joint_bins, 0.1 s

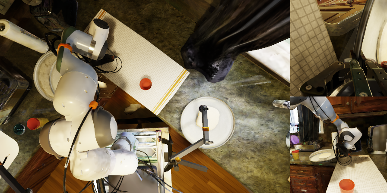R joints 5 25 7 -107 35 110 -43, 517 242 66, -38 52 -76, -45 62 65, 6. Camera 331 -191 900, 0 7 -100, 6 -100 -7

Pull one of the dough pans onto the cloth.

128 128 128 128 128 128 128 0
